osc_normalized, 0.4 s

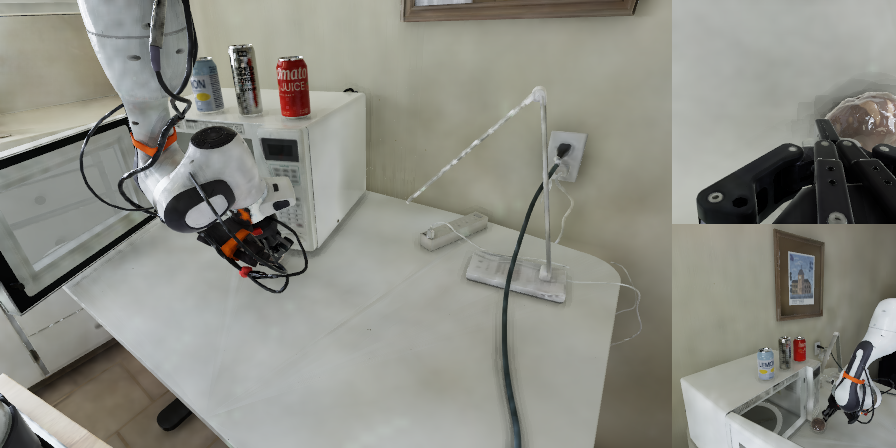R 553 71 33, 38 6 -92, 7 99 10, 0. Camera 10 -386 504, 76 42 -49, 46 -89 -5

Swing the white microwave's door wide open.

[0.005, -0.006, -0.003, -0.001, 0.000, -0.004, 1.00]
